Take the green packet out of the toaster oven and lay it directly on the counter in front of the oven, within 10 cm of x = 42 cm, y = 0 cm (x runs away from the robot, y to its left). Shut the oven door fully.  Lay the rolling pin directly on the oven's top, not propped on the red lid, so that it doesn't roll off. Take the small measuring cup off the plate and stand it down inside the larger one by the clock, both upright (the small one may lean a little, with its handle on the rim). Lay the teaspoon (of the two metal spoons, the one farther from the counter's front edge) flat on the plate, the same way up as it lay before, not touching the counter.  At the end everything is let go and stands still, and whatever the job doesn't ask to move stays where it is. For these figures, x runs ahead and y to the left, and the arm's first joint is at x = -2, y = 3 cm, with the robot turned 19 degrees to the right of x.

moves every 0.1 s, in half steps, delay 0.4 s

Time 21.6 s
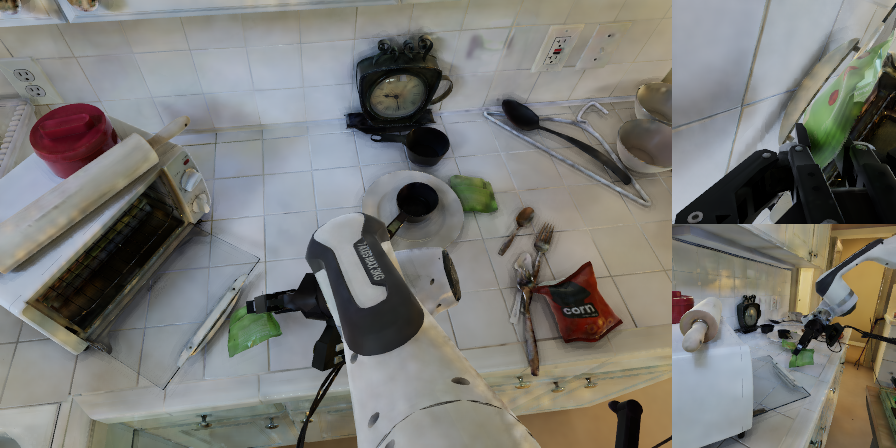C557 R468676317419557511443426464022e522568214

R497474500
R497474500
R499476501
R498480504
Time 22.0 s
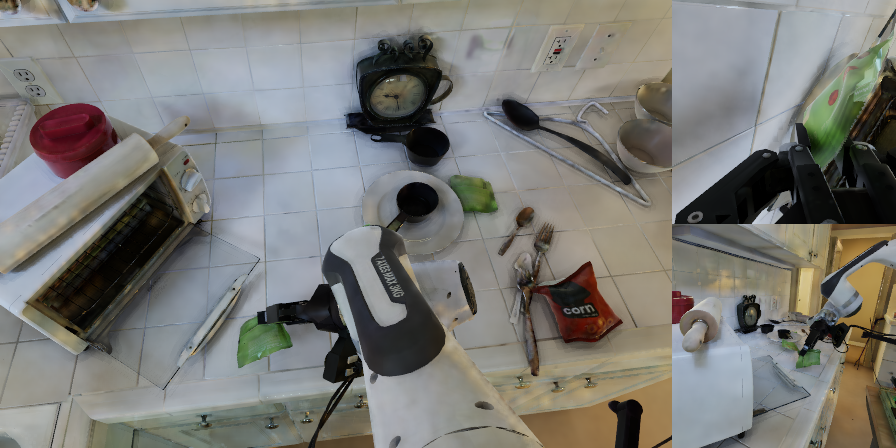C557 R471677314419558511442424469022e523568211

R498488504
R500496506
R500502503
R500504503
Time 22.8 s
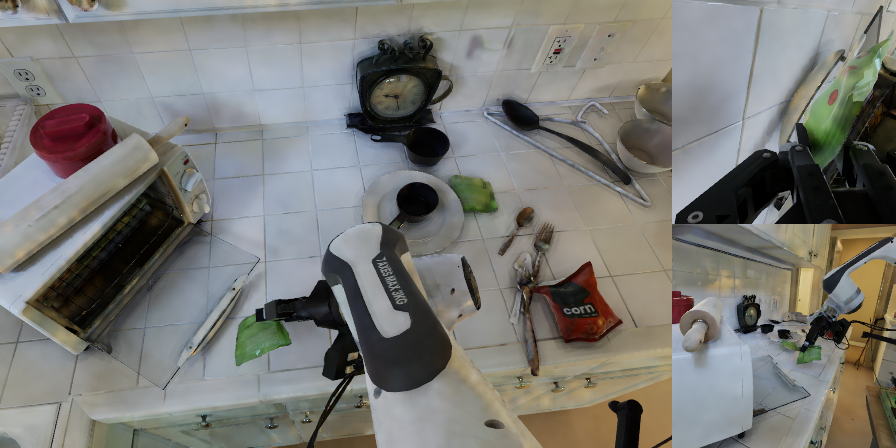C557 R471673314419558510442424470022e523568208

R500504503
R501504504
R501502504
hold
hold
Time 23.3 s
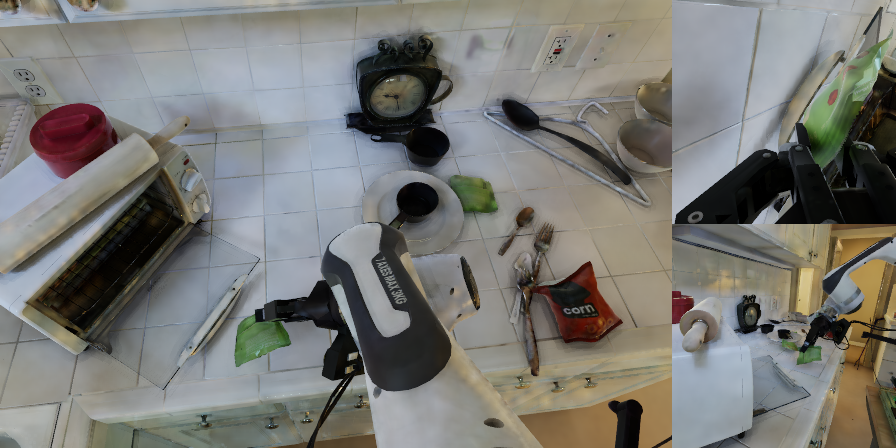C557 R471673314419558510442424470022e524568208

hold
hold
hold
R494518503
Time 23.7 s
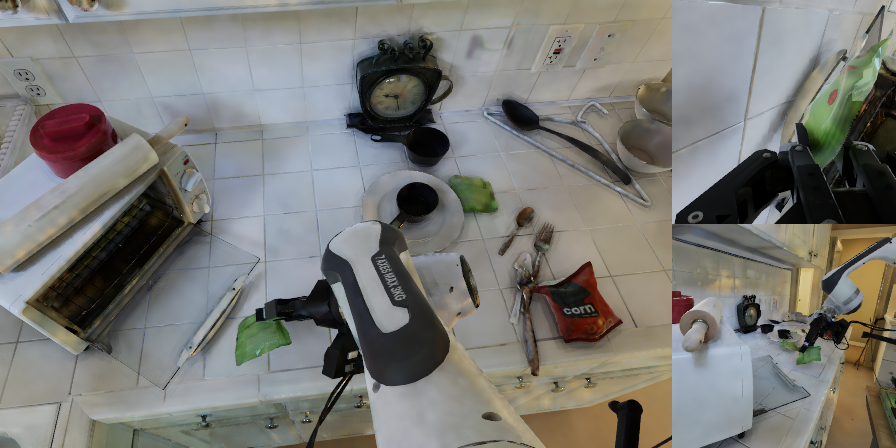C557 R471674314419558510442424470022e523568209

R488536505
R487552506
R485558511
R491556514
R495550515
R496532517504504502490
R498518515504504502490
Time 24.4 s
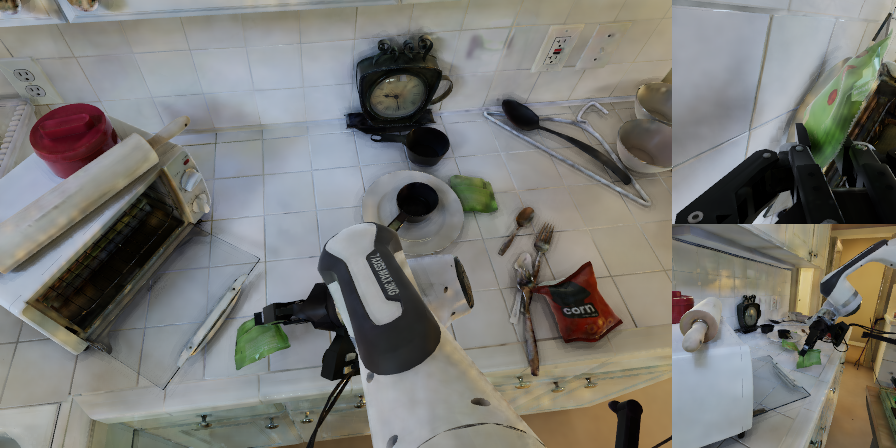C557 R470677313419558508443424470022e523568212

R498508515504504502490
R496502514504506502490
R497500511504506502490
R497500511504506502490
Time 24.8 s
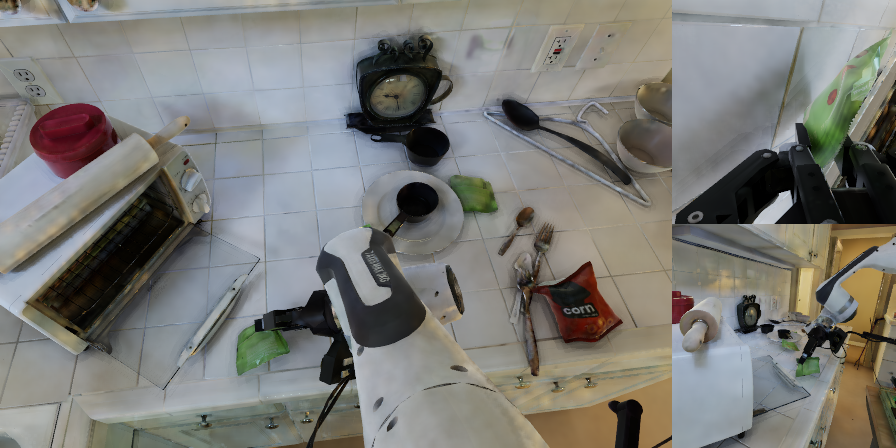C557 R469684313419558507443424470021e521568218

R500502508
R500502503
hold
hold
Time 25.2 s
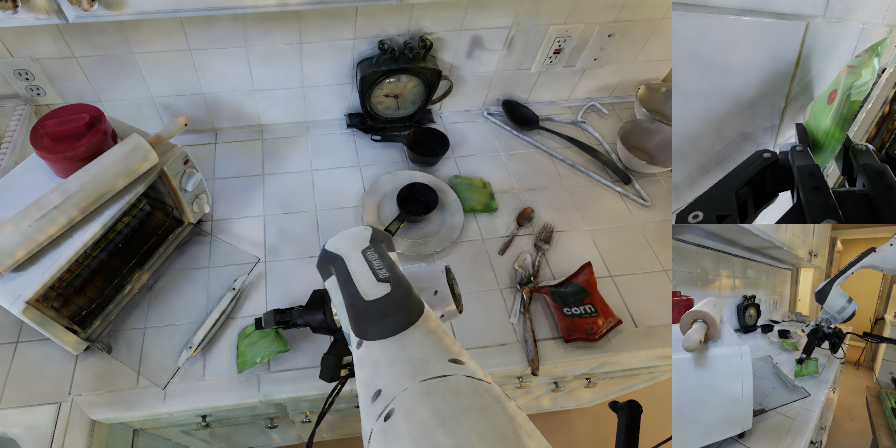C557 R469685314419558507443424470021e521568219

R500502497
R502502496
hold
hold
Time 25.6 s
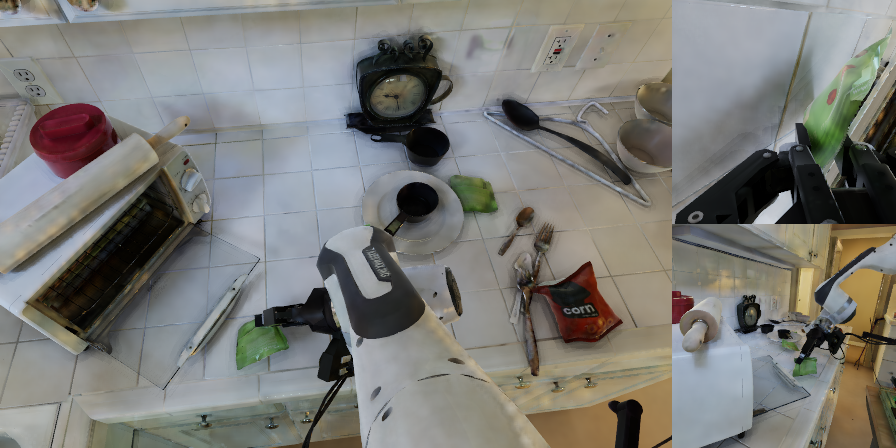C557 R469685316419557510443424470021e521568220

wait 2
R500498497500500500522
R499498499500500500522
R499498499500500500522
R500496500500500500512
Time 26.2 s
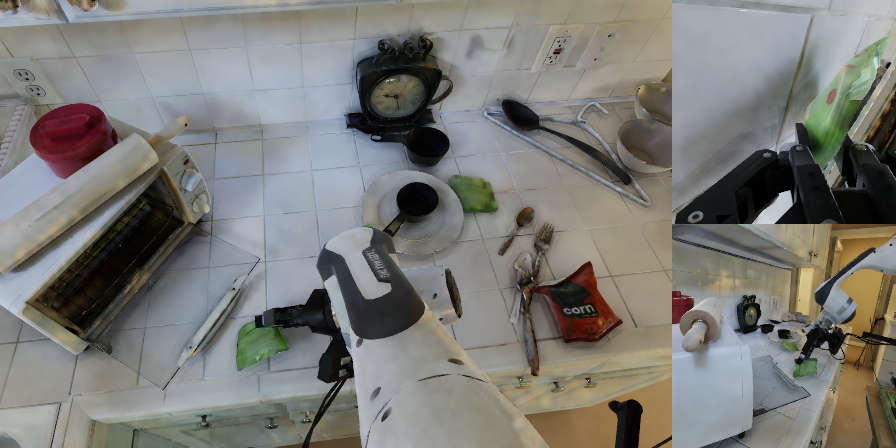C557 R469685315419557510443424470021e521568220

R524494497
R548494494
R557490527490510501500
R558486561480518502500
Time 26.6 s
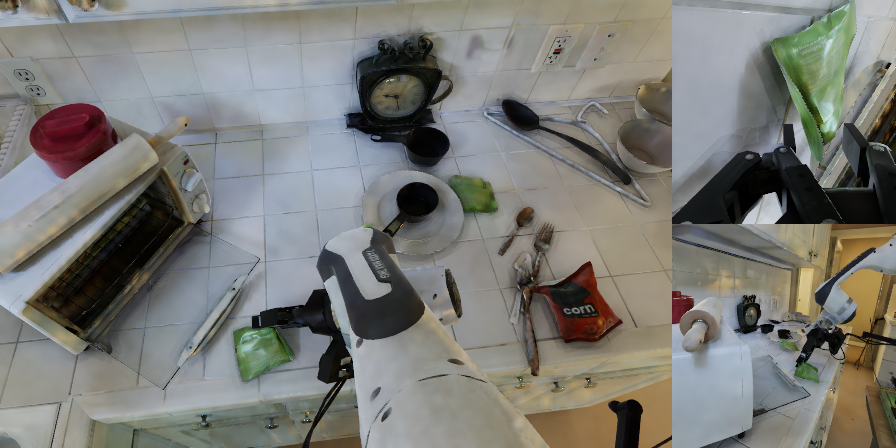C557 R469685315419557510443424470042e521568220

R526484598469526504500
R495488626460530504500
R479498619460526504500
R472508606464520502500
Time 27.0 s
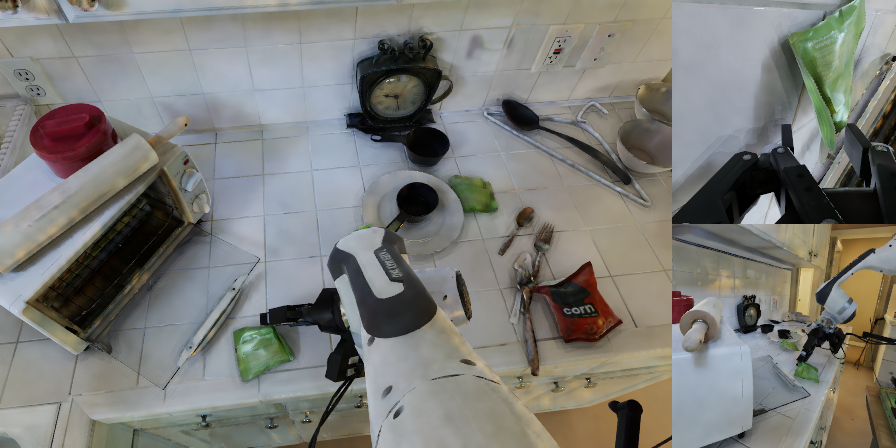C557 R473685317419557513441424473042e521569220

R478516574476512503500
R486516547483508502500
R493512528489504502500
R498506518491504502500
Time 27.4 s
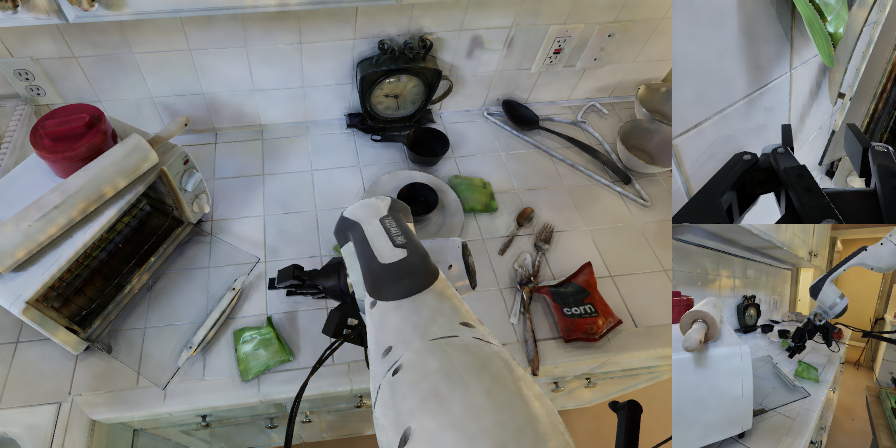C557 R475681330420558517440420491042e521569225

R496500514494502503500
R497500511
R497500511
R497502506
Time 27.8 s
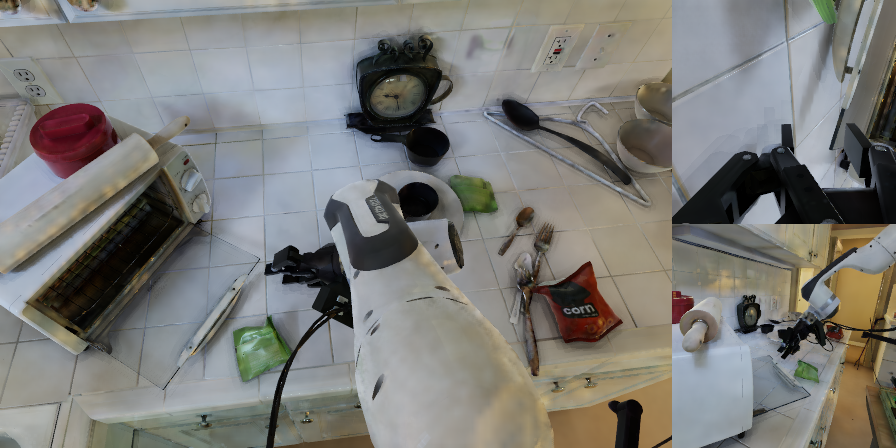C557 R473683337421559516440420500042e519571233

R497502503
hold
hold
hold
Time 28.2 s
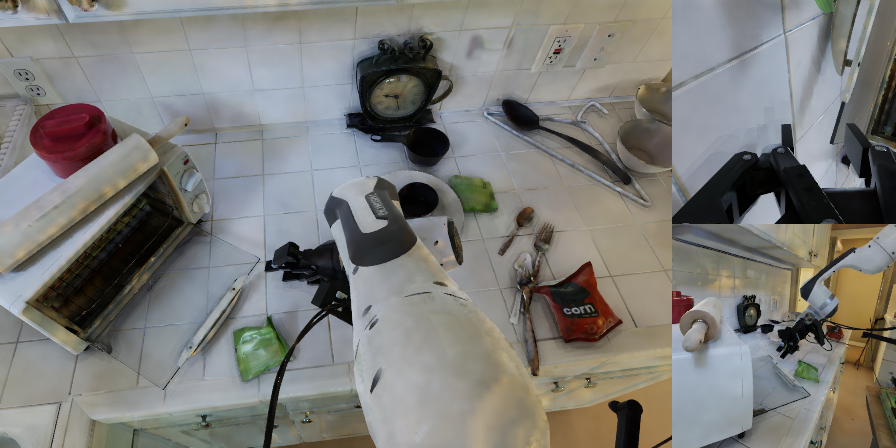C557 R473683339421559516440420502042e518571234

R503496497
R503498497
R503498497
R503498497
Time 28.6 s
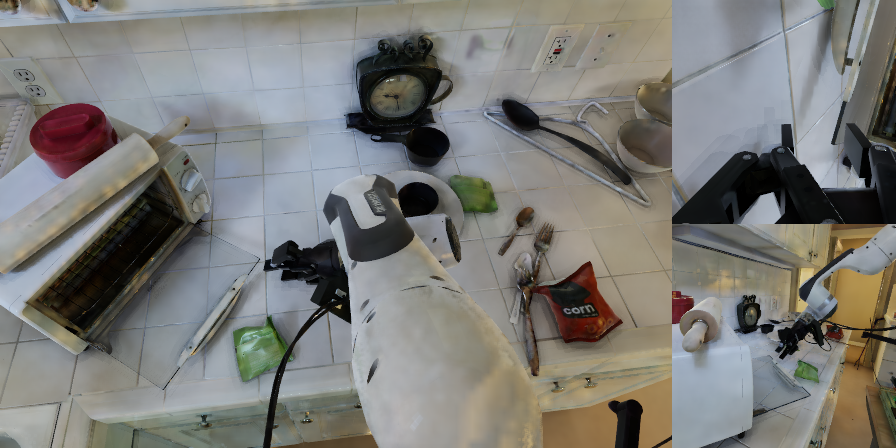C557 R472683339421559515441419503042e518572235

R503498497
R503498497
R500498497
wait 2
R492510500500500500460
R484522501500500500460
R471532504500500500462
R460540507501500499472
R446538511501500499483
R440534517502500496493
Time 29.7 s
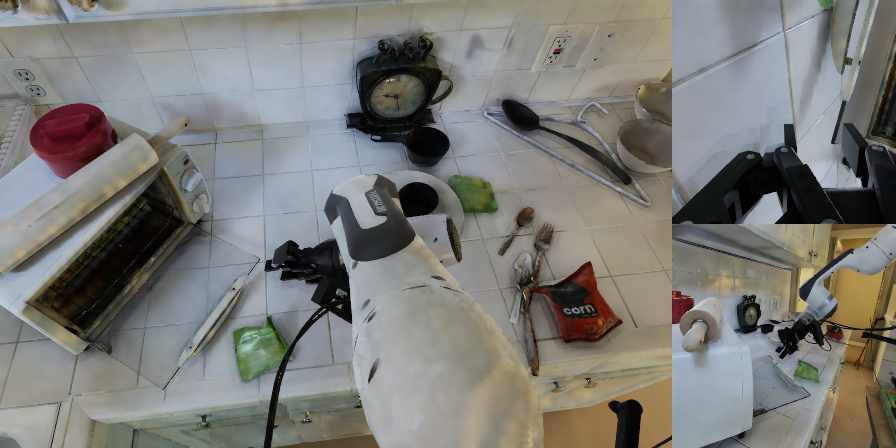C557 R473683339420559515441419503034e518572235

R439518522503500494500
R443504527503502494500
R458468528503502494500
R462430526
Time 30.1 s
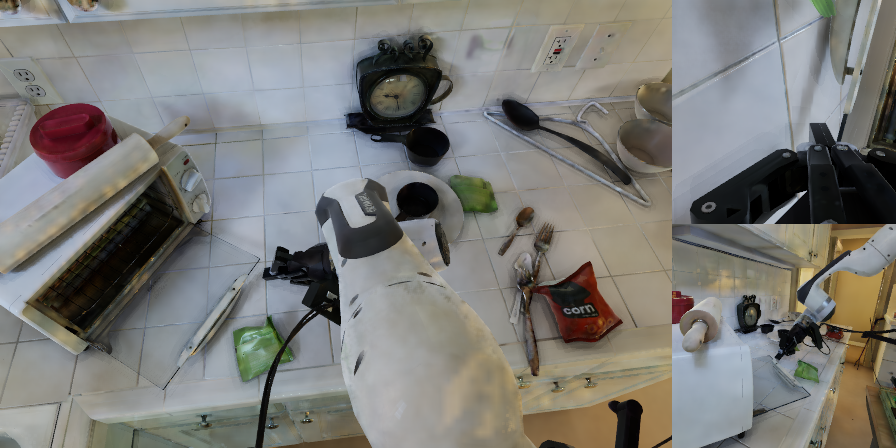C557 R467686339419557514443418504000e517573237

R457400530
R459384526
R452382525
R448388526
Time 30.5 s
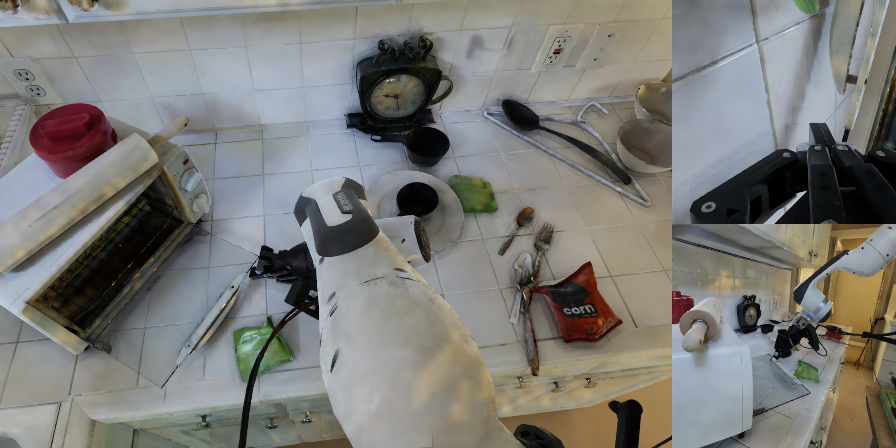C557 R461685340420558514442419503000e515573238

R436404531
R429416538500502494500
R420432546500502494500
R412444552499502493500
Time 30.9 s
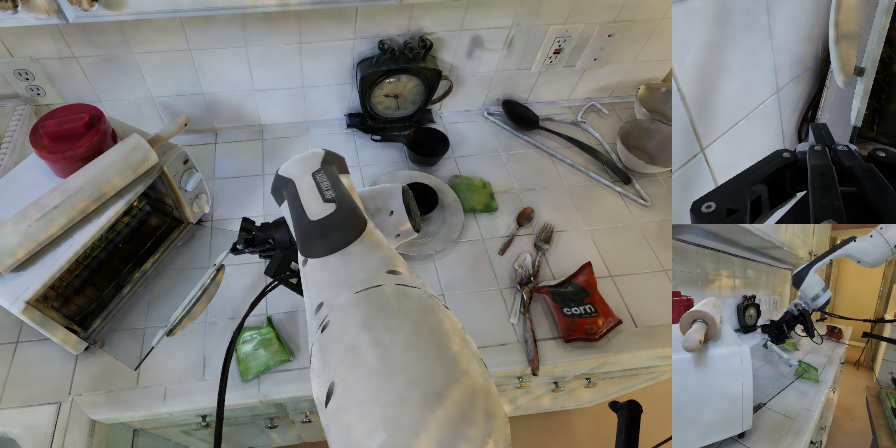C557 R454669345419557515443418502000e515571233

R415464555500502492500
R418482561500502492500
R429500559500502492500
R438510556500502492500
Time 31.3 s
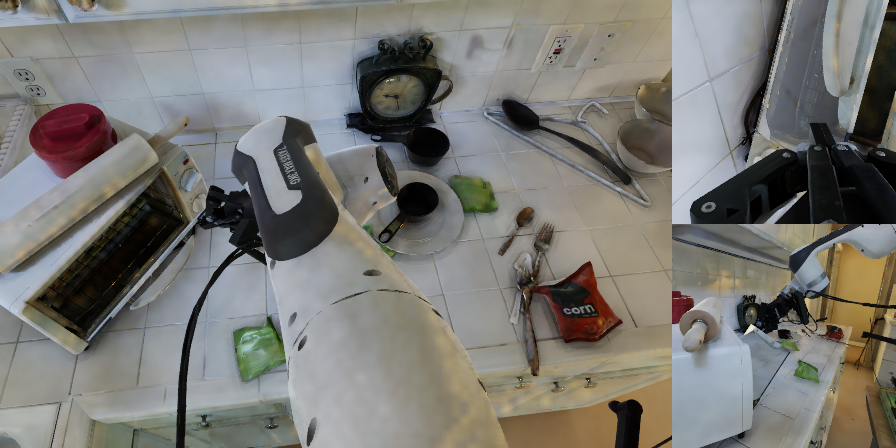C557 R444653349418556514444417502000e514571231

R458516546500502492500
R474516534502502493500
R487514525500504494500
R493512519500504494500
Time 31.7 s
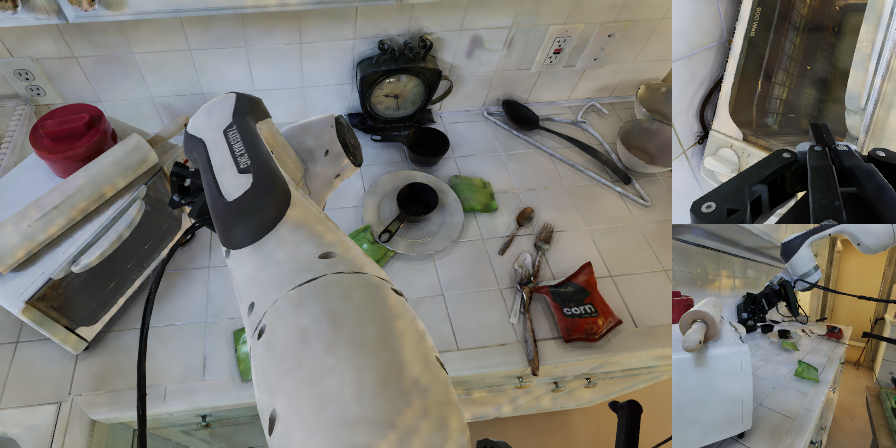C557 R432647354419556514443418502000e511572235

R496510517500504494500
R495510515502502493500
R495512513502502493500
R494510508
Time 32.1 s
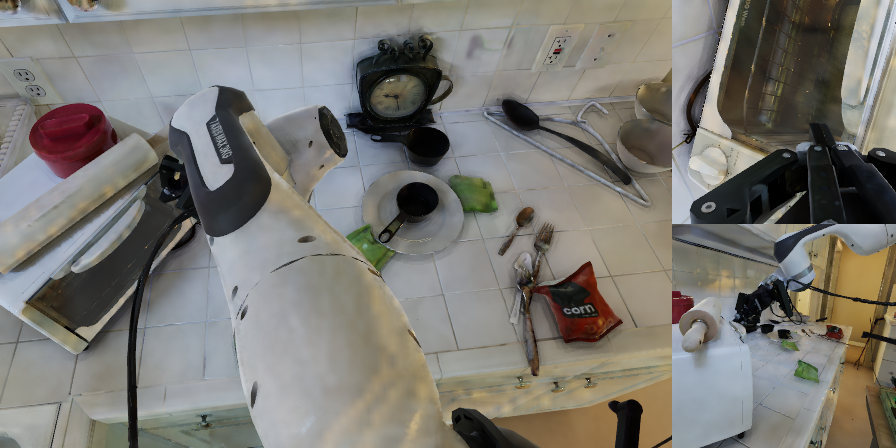C557 R429648357419557514443418502000e509574238

R496506504
hold
hold
hold
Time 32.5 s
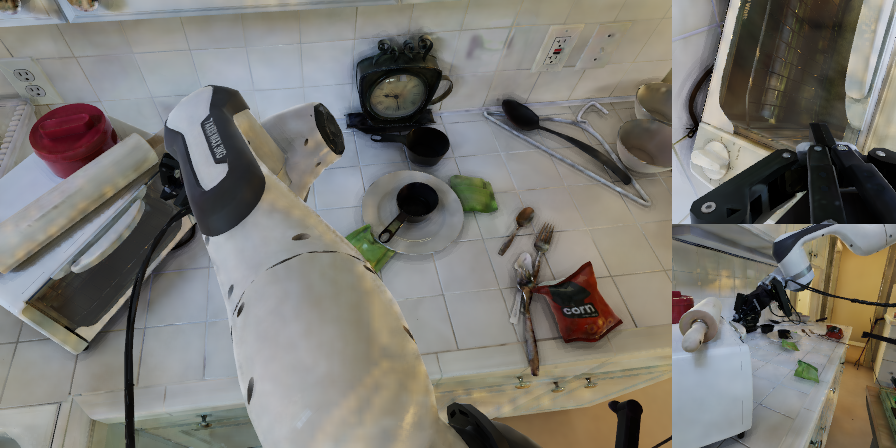C557 R429649359420559515441419503000e509574239

hold
hold
hold
hold
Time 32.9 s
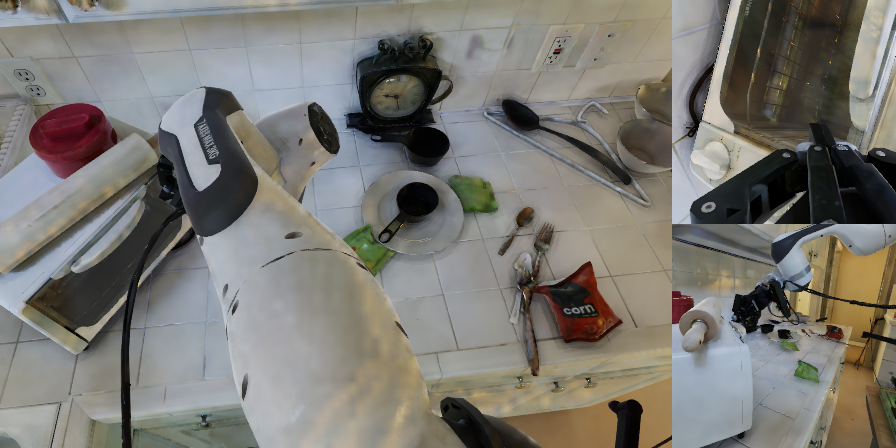C557 R428649359421559515440420503000e508574240

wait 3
R527500494500500500539
R553500490500500500539
R599504484500506494536
R634506473502510487526
R662512470504520472517
R674514469506528459507
R674518472508538449500
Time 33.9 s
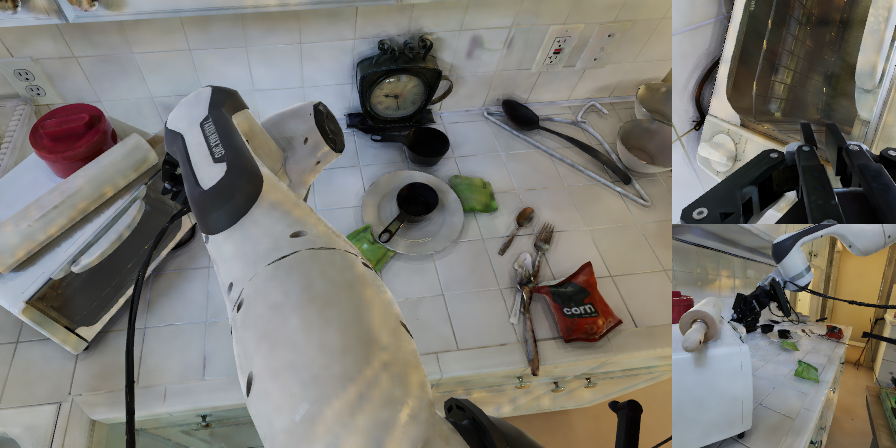C557 R432650361422560517440420504019e509574239

R667522473508542447500
R663526474510544445500
R664530476508546444500
R664532478508546444500
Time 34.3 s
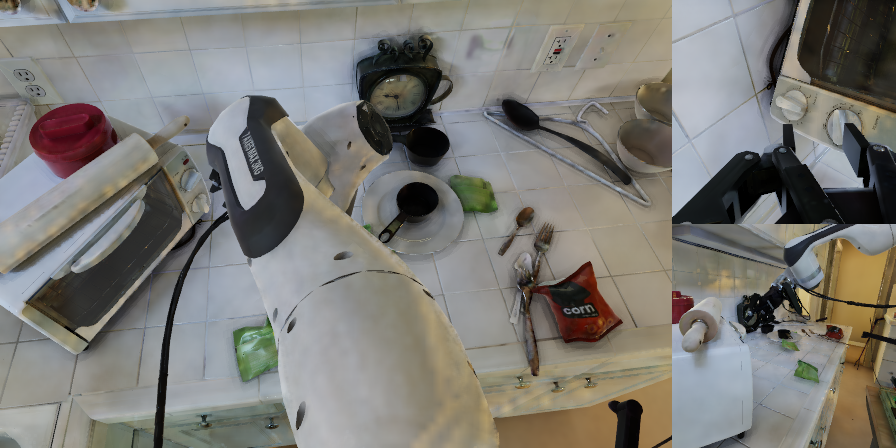C557 R456653362435571527428431509040e514571232

R664534481508546444500
R665534483508546444500
R668534486510546445500
R663532487508544447500
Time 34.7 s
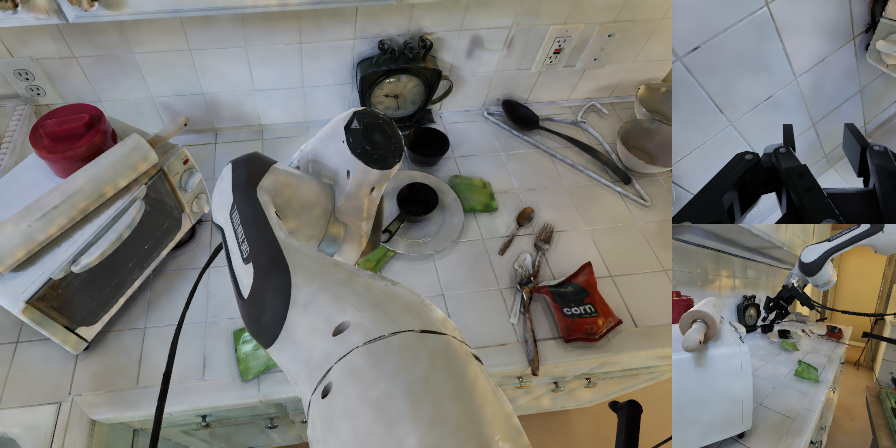C557 R482656362468585542414456525040e517569223

R659532488508542449500
R628526489506534459500
R602524491503528468500
R561520493499518482500
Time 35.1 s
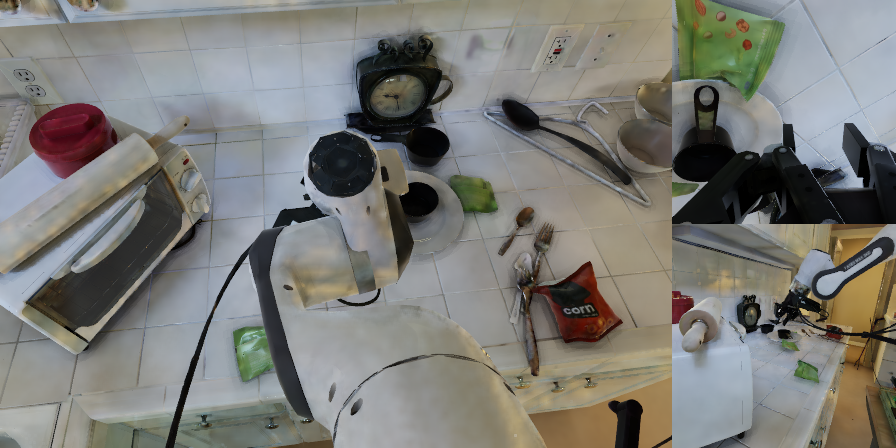C557 R508660362507587550413482545040e518568220

R534514496498512489500
R517510498496508496500
R511506498496504496500
R510506499494504497500
